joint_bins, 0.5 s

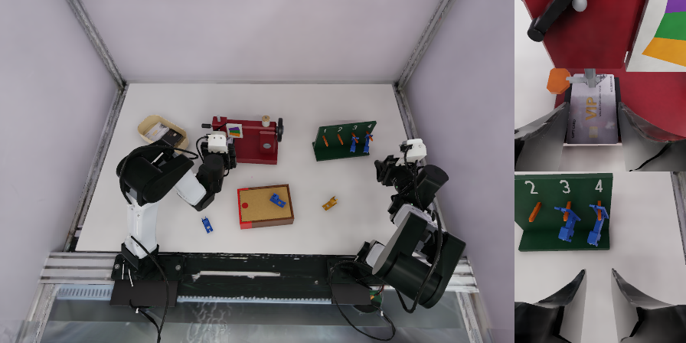R joints -34 68 15 33 -41 -12, 305 -392 116, 96 13 -25, 14 -99 0, 24. L joints -37 118 33 73 -33 -7, 394 119 47, 98 -6 -17, -6 -100 1, 53. Camera -147 -22 874, 48 2 -88, 2 -100 -1

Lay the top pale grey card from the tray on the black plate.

128 128 128 128 128 128 73 127 127 127 129 127 129 213
